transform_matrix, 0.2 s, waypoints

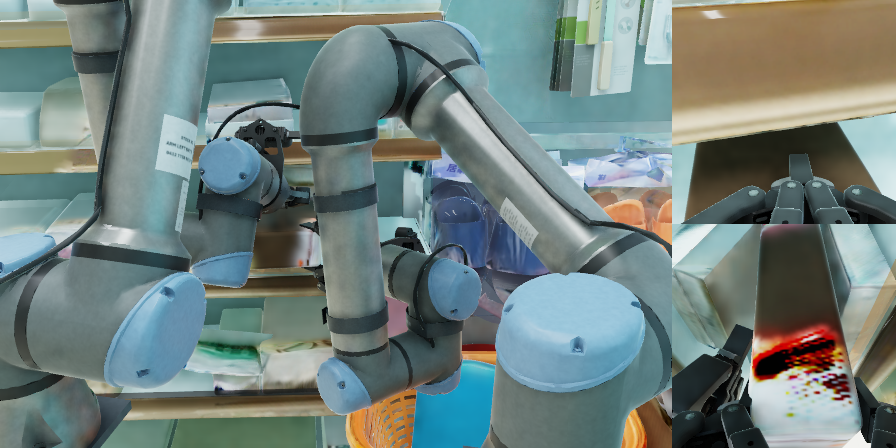R 458 73 927, 56 82 -8, -10 -3 -99, 62. L 522 132 977, 88 3 -47, 5 -100 3, 0. Camera -553 -192 1367, 91 19 -36, 21 -98 0
right matrix: 0.823 -0.098 0.559 0.458 -0.564 -0.034 0.825 0.073 -0.062 -0.995 -0.083 0.927; gripper: 0.062
left matrix: 0.466 0.049 0.883 0.522 0.051 -0.998 0.028 0.132 0.883 0.032 -0.468 0.977; gripper: 0.000

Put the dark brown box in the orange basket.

right matrix: 0.823 -0.099 0.560 0.449 -0.565 -0.032 0.825 0.070 -0.064 -0.995 -0.082 0.929; gripper: 0.040
left matrix: 0.464 0.049 0.884 0.522 0.050 -0.998 0.029 0.132 0.884 0.031 -0.466 0.979
